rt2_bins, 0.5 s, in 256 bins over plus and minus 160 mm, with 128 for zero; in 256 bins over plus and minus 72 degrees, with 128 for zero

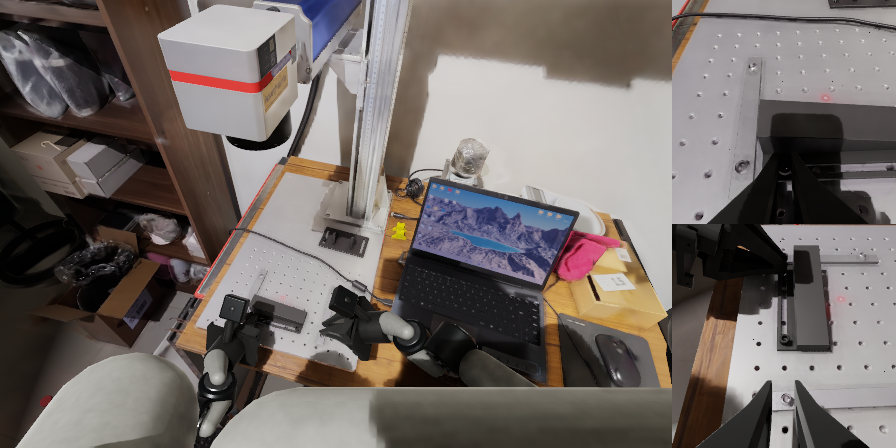R 372 65 63, 22 82 -52, 97 -25 1, 14. L 406 224 40, 87 -22 -44, -28 -96 -6, 8. Base. Camera 66 60 692, 69 -2 -73, 0 -100 2

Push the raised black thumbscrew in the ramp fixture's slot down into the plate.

0 128 128 128 128 128 128 214 127 132 125 128 126 128 255 128 128 128
